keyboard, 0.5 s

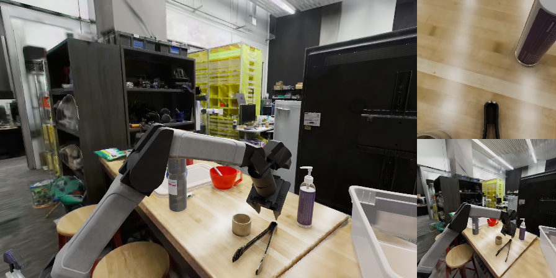R 184 359 595, 38 75 53, 80 2 -60, 54. Camera 446, 0 20 98, 100 0 0

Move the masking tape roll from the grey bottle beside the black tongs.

> f1 x1
